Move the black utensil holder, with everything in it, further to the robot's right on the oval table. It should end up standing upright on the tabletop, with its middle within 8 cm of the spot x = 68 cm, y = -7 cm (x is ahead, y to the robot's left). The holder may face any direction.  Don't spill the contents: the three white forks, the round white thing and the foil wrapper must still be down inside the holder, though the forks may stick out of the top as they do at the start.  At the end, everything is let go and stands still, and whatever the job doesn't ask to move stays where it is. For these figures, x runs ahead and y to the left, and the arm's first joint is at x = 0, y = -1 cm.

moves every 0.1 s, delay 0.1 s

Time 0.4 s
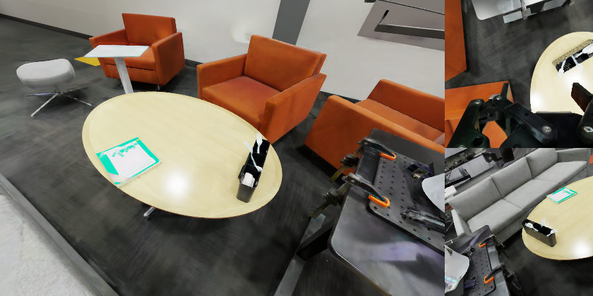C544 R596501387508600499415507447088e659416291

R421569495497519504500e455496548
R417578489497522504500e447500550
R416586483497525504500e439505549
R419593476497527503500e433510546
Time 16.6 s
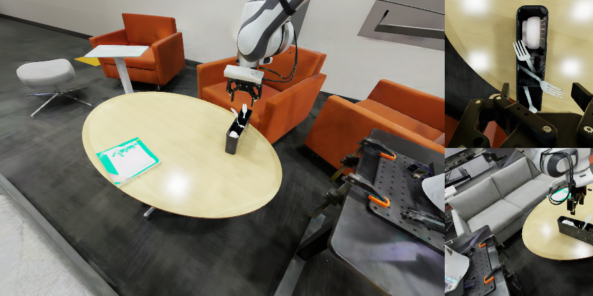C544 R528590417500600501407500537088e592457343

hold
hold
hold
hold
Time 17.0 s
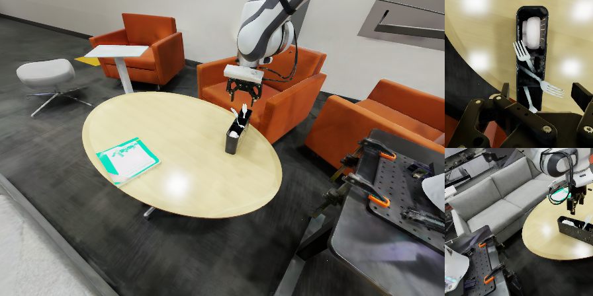C544 R528590417500600500407500538088e592457343

hold
hold
hold
hold
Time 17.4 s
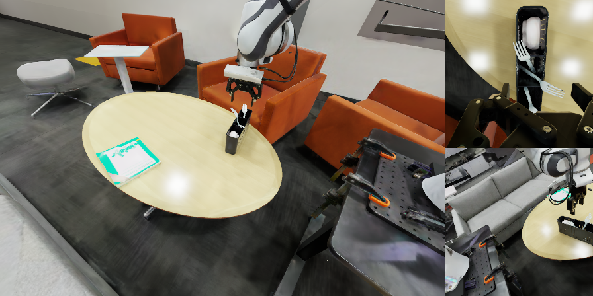C544 R528590417500600500407500538088e592457343

hold
hold
hold
hold
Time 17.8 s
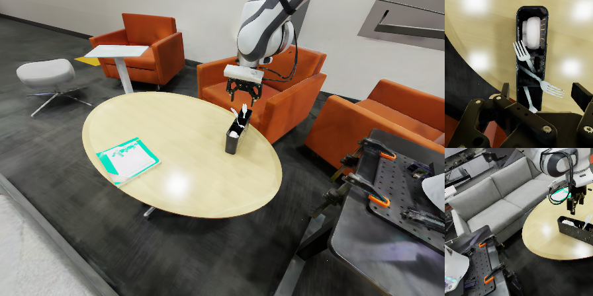C544 R528590417500600500407500538088e592457343

done
